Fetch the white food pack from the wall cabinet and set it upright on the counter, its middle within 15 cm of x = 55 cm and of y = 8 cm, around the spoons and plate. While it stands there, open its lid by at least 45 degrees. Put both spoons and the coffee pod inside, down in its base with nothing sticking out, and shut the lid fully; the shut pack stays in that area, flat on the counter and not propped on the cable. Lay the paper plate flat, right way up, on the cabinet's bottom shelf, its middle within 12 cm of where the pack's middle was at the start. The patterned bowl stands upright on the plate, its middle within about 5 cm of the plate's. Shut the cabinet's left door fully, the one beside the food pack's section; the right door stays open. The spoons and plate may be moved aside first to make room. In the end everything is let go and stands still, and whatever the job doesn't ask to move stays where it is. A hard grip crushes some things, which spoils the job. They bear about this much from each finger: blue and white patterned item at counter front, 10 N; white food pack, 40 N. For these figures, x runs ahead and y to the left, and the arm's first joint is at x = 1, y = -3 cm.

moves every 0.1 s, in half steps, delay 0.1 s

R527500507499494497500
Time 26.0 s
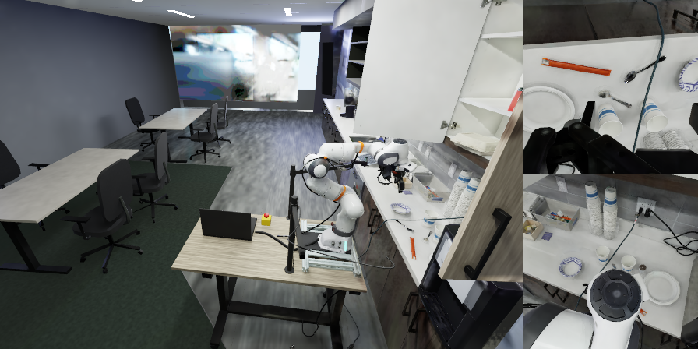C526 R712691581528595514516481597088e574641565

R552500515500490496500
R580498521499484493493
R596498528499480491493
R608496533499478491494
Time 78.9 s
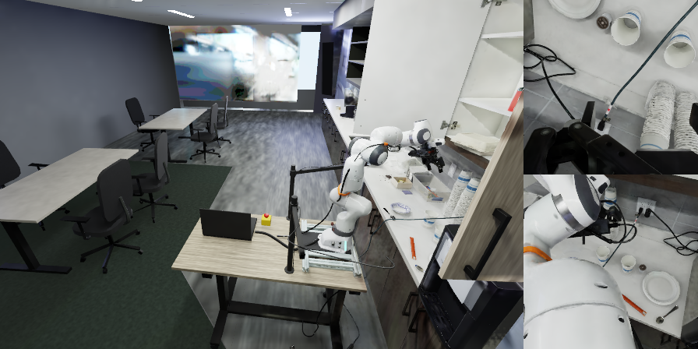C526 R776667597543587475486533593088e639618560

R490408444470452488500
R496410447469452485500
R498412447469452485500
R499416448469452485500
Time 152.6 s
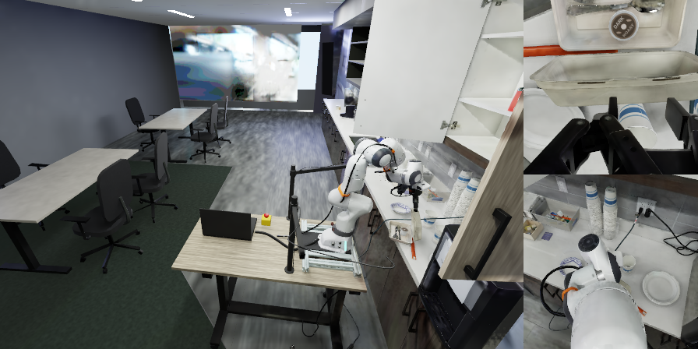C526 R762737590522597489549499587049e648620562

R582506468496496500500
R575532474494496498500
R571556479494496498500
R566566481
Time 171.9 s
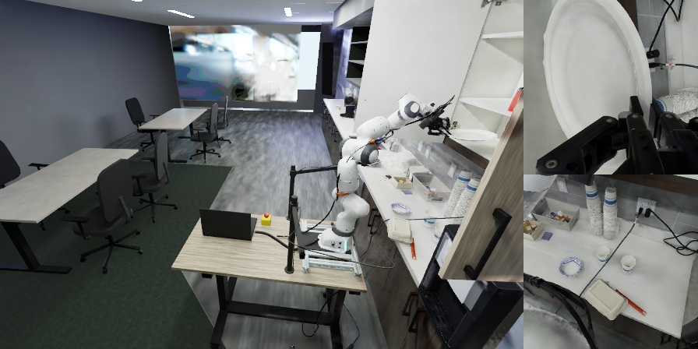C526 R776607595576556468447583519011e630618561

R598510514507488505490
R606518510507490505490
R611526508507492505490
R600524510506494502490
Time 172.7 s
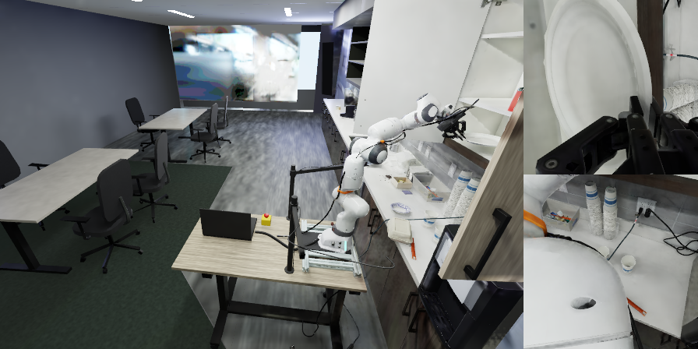C526 R796613592574564477439577516011e646619566

R612534506505494504490
R600530508505496504490
R584528512
R565530515
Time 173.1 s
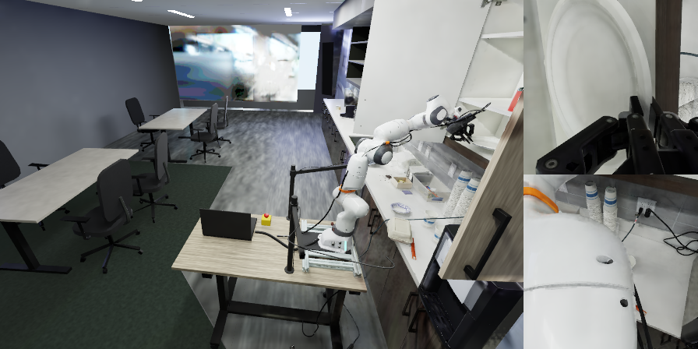C526 R806617590572567479435574516011e654621568

R550532520
R542532519
R539534516
R538538513
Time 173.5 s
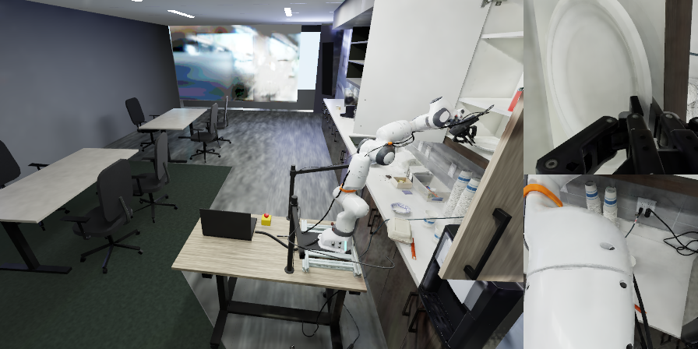C526 R809620590571567479435574516011e657622569

R533536513
R529532514
R526528515
R524524514
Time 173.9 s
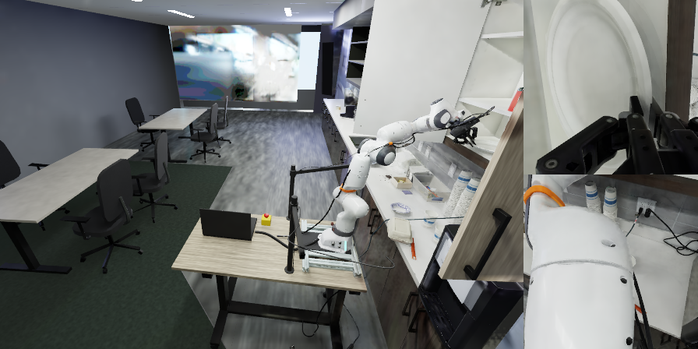C526 R810621590571567479435574515011e658623569

R523522513504500495515
R521522513503502497515
R513516510503502497515
R505508509503502499507
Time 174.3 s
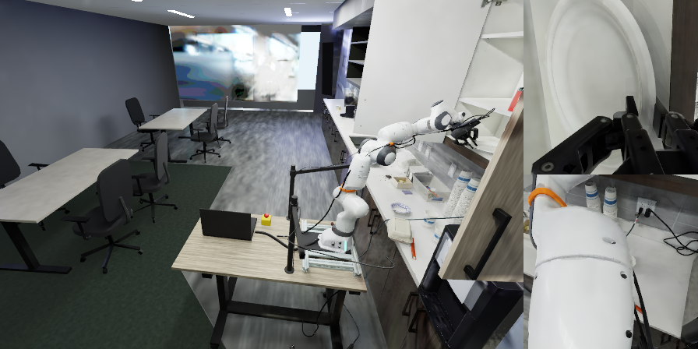C526 R813624591573566480436575516026e659623569

R498504506
R497504503
R497504501
R498504499
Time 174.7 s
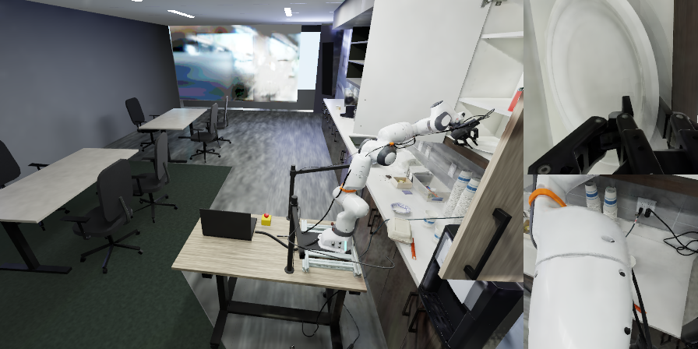C526 R814624592573565481437576517026e659623570

R498504499
R498504499
R498504499
R483500504
R469494507
R455490510
R442486511
R425468511
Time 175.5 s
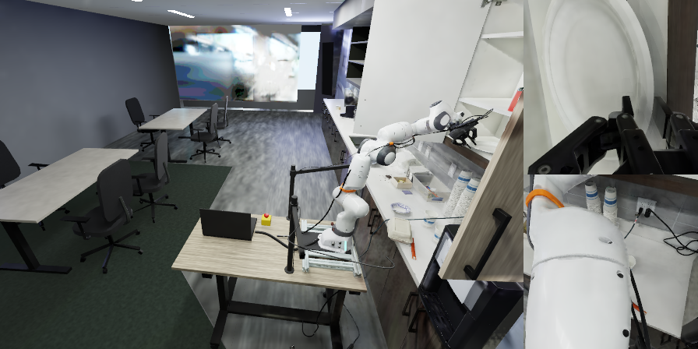C526 R811624594573566481436575517026e657622569

R409452511
R392430512
R379416516
R406432508
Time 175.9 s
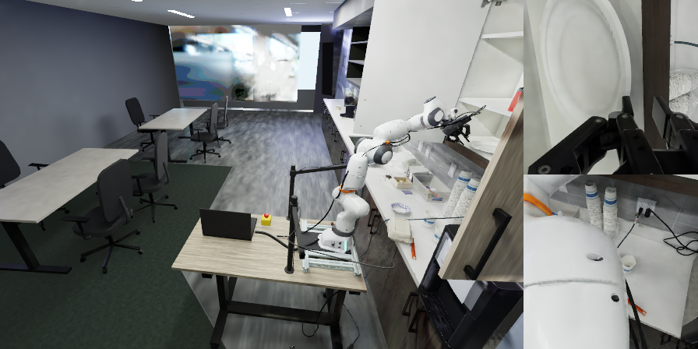C526 R799617598572567481435574517026e650620568

R438456499
R470480490
R490494487494502498500
R496494490495502496500
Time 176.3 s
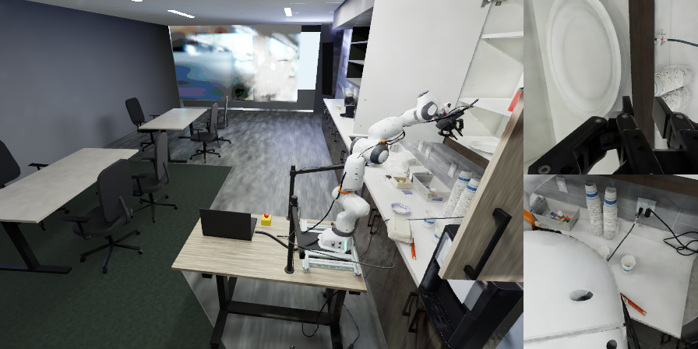C526 R792613599572567482435574517026e645619566

R496490490
R494486493
R493486495
R494490498
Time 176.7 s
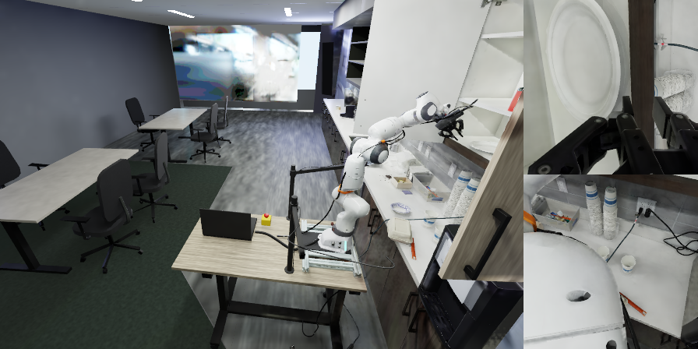C526 R792612598572566480436575517026e644619566

R499494497
hold
R504502500
R504502501
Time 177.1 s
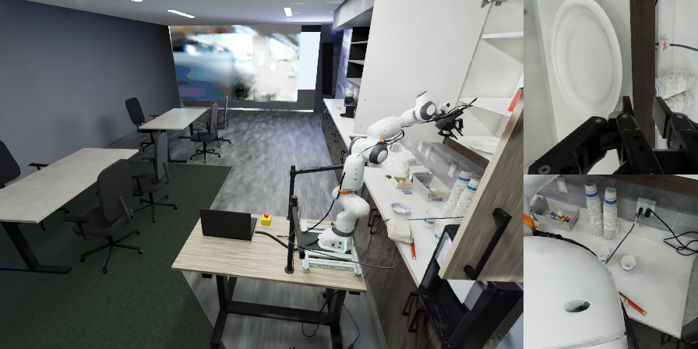C526 R791611598573565480437576516026e643619566

hold
hold
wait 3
R498524506499502497500
R496550511
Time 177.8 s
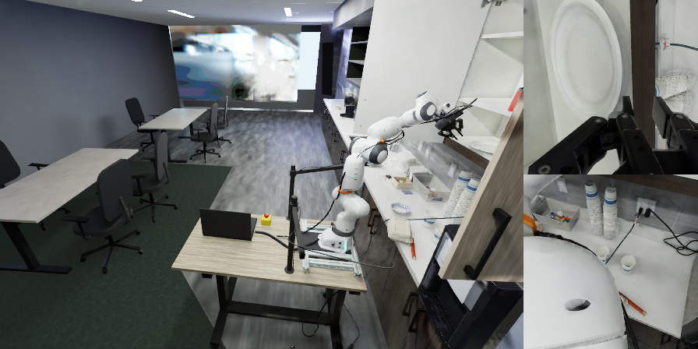C526 R792612598573565480437576517026e643619566

R489578517499502493500
R482594519497502492500
R476602516497502490500
R475576509498502495500
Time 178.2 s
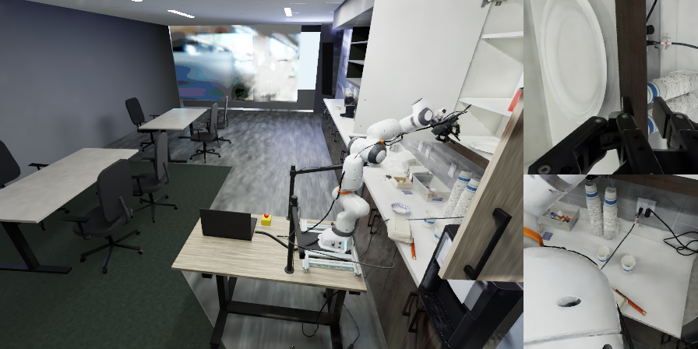C526 R792623602576561478441579516026e640618565

R472574506499502493500
R472572506499502493500
R473582508499502491500
R479566504500502494500
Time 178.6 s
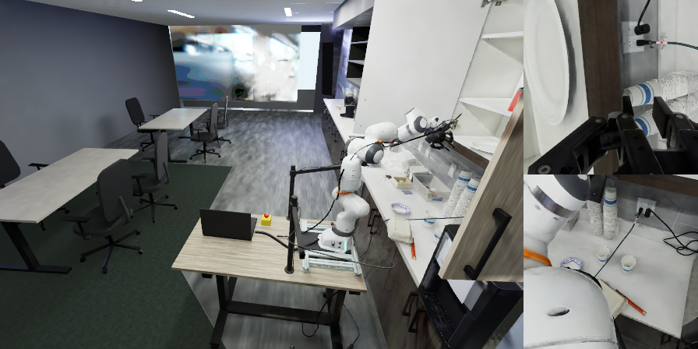C526 R789635604578558476444581515026e636618563

R479568504499502493500
R481570505499502493500
R479580509499502491500
R483562504500500494500
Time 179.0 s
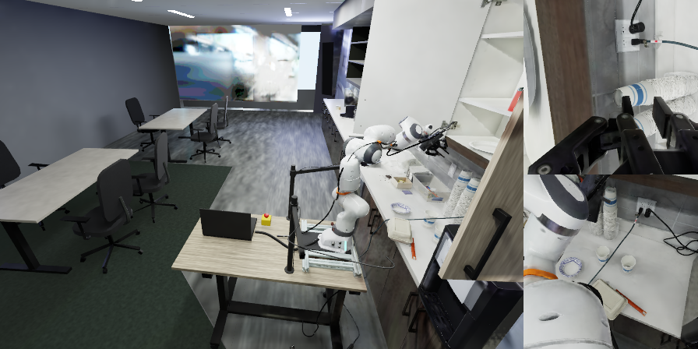C526 R787646607580555475447583515026e633618563

R483564506500500494500
R483564506500500494500
R481574510499500493500
R485556505
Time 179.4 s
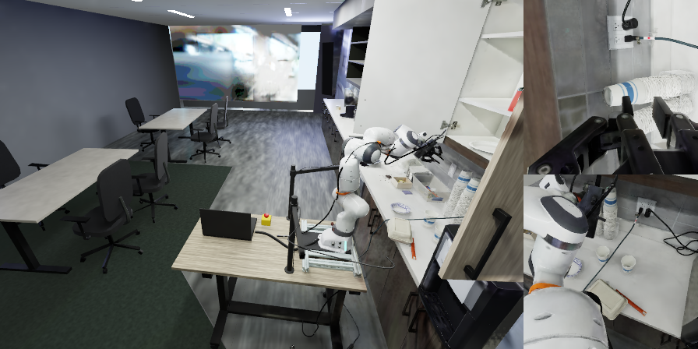C526 R786656609581553476449585514026e632618563

R484558507500498496500
R485560509
R484570513500496496500
R488552508
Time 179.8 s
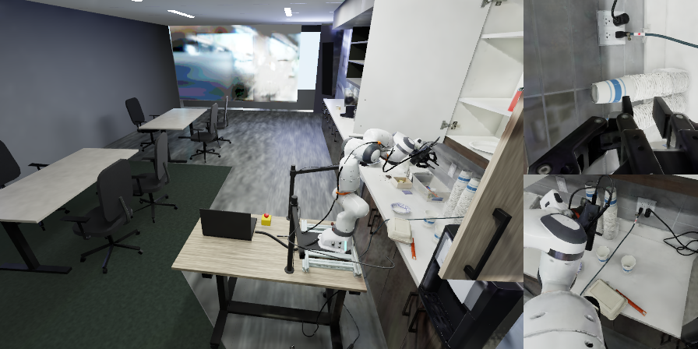C526 R783669612583551477450586512026e632618563

R489556511501496498500
R490560513501496498500
R491570518501494496500
R497554514
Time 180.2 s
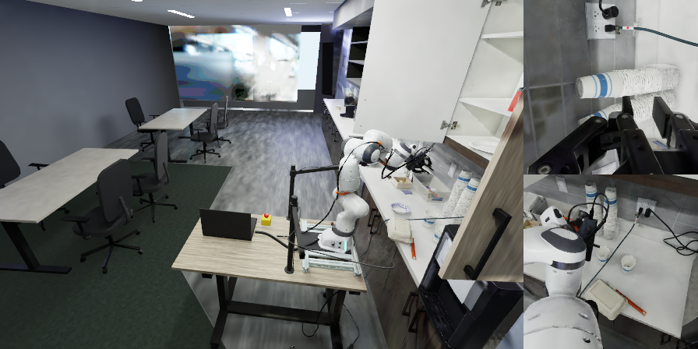C526 R779679615584550480451586510026e632618564

R496558516503496499500
R497562518502494501500
R495572524502492501500
R500554517
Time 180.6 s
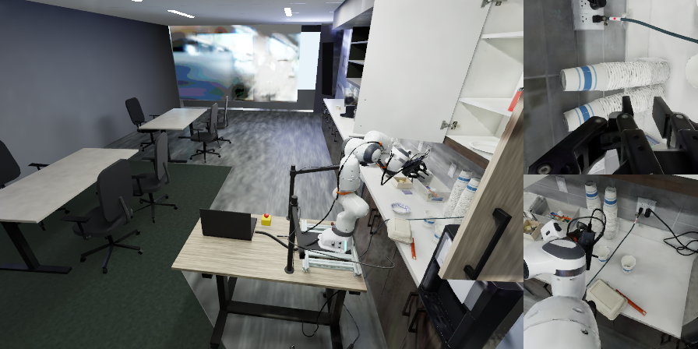C526 R777690619585551484450586508026e634618565

R501558518502494501500
R501560520500492500500
R498570525501490498500
R503554519
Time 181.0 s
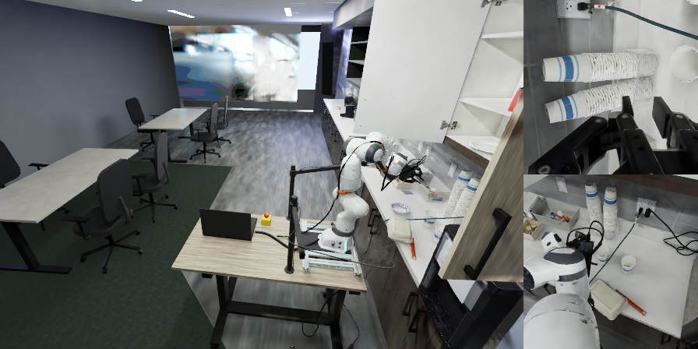C526 R774701622585551488449586505026e637618566

R503556520502494501500
R504560523502494501500
R500570528502492501500
R504552521
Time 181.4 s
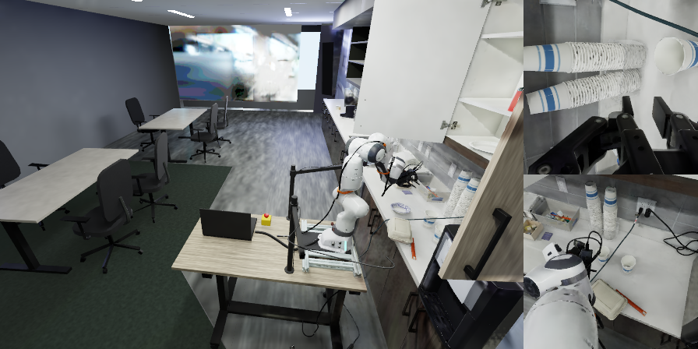C526 R772710625585552492448585503026e640618568

R504556523501494498500
R505558526501492498500
R501570530501490498500
R505554526
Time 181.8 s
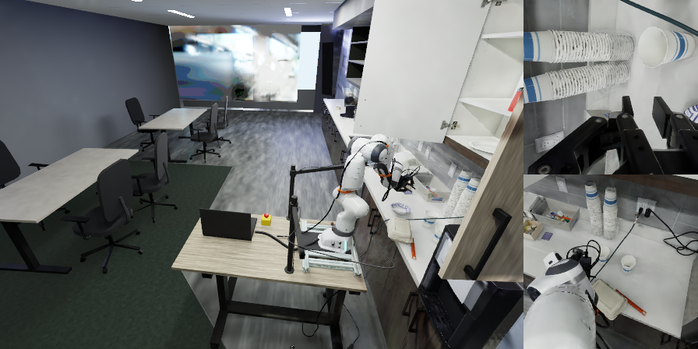C526 R769722628585553497447585500026e645620570

R506558528503494499500
R506560533503494499500
R505568536501492496500
R507550531501494496500
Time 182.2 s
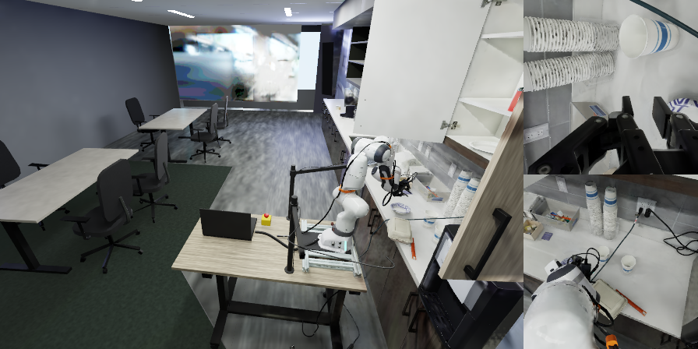C526 R766733631583555501445583498026e651621573

R509554532500494496500
R511556532500494494500
R510566539500492494500
R515550532500496494500
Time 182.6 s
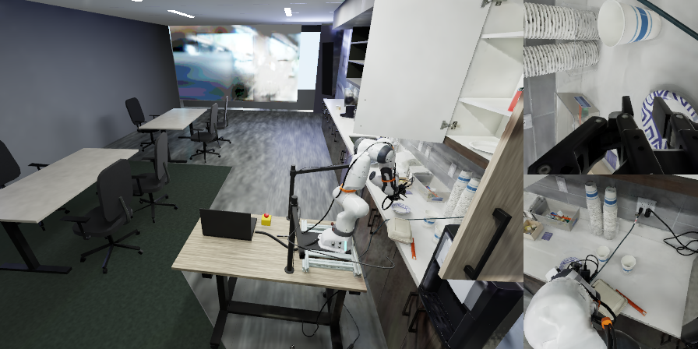C526 R763744635582556506444583495026e657623576

R515554536500496494500
R517556543501496492500
R516562552501494492500
R513568564500498494500
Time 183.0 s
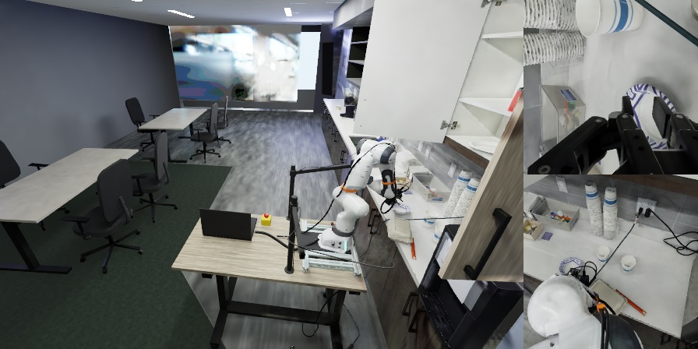C526 R760754638581557509443582493026e663627579

R512570572e571550544
R512566576502504494500e568552545
R510560582501510496500
R510556582501516498500
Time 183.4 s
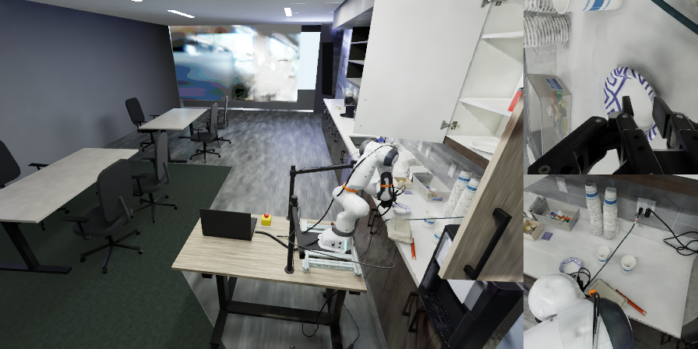C526 R756765647581558510443582493026e670632585

R511550580499518497500
R515534564497514497500
R516530556494514498500
R520524547494514498500
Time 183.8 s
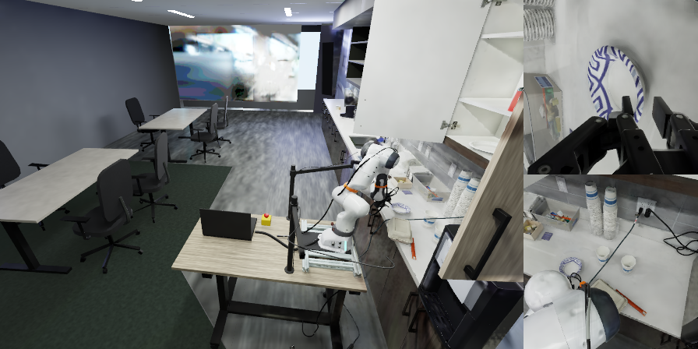C526 R753772657580559506441581498026e675637591

R521520543493514497500
R520518541493512495500
R518516535493510495500
R518512529493510497500
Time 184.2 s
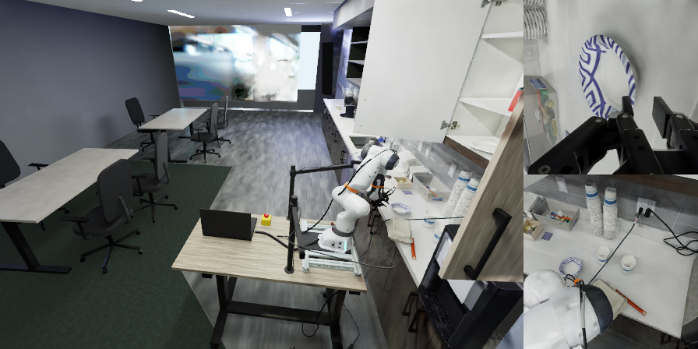C526 R752775662580560503440580501026e677641594

R521510523493510497500
R521508522491508496500
R520508521491508494500
R518508520491508494500
